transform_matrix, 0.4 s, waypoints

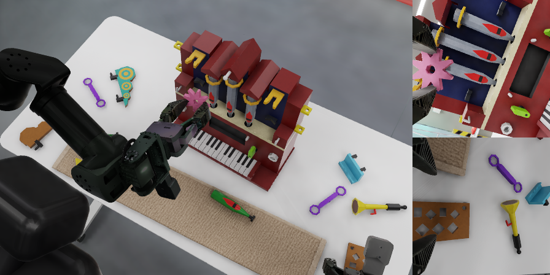R 428 -493 59, 55 12 -82, 21 -98 0, 87. L 515 3 295, 96 5 -26, -14 93 -34, 49. Camera 5 -327 1204, 42 25 -87, 51 -86 0
right matrix: 0.805 0.212 0.554 0.428 0.175 -0.977 0.119 -0.493 0.567 0.002 -0.824 0.059; gripper: 0.087
left matrix: -0.226 -0.144 0.963 0.515 -0.362 0.931 0.054 0.003 -0.905 -0.336 -0.263 0.295; gripper: 0.049

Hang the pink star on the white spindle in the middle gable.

right matrix: 0.846 0.215 0.488 0.415 0.190 -0.977 0.101 -0.533 0.499 0.008 -0.867 0.037; gripper: 0.094
left matrix: -0.041 0.015 0.999 0.530 -0.261 0.965 -0.025 -0.040 -0.965 -0.262 -0.036 0.362; gripper: 0.037
